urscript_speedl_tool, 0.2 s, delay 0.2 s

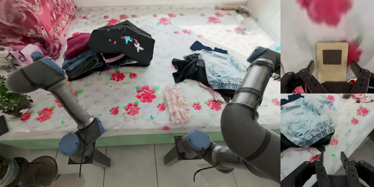R 767 591 510, 29 90 32, 74 0 -67, 43. L -763 975 772, 0 100 0, 32 0 95, 88. Camera 992, 0 84 55, 100 0 0

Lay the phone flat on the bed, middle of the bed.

speedl(in_tool([0.000, 0.000, 0.000, 0.00, 0.00, 0.00]), a=5) # right
rq_move(129) # right
speedl(in_tool([0.000, -0.002, 0.026, 0.00, 0.00, 0.00]), a=5) # left
rq_move(0) # left
